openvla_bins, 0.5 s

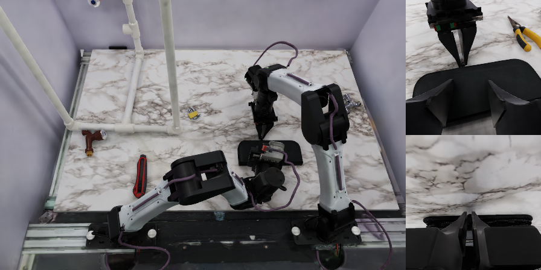R 209 -3 1075, 2 61 79, 100 -6 2, 9. L 212 51 1015, 21 -79 57, 98 18 -12, 54. Camera 942, 1 -50 -86

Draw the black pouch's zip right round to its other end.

98 130 126 129 96 73 0 128 128 128 128 128 128 160
